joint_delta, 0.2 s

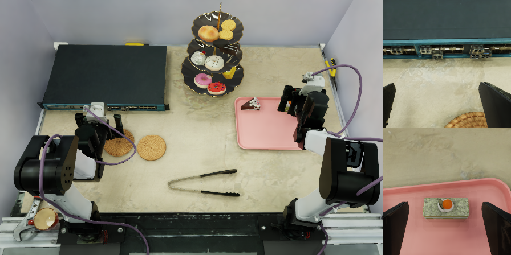R joints -8 90 35 35 -2 -1, 420 -368 95, 92 -12 -36, -13 -99 0, 78. L joints -1 97 14 70 0 2, 369 299 53, 97 -2 -23, -2 -100 -3, 88. Camera -147 16 954, 47 -2 -88, -2 -100 1

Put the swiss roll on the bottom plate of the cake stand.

R499559506555496498499
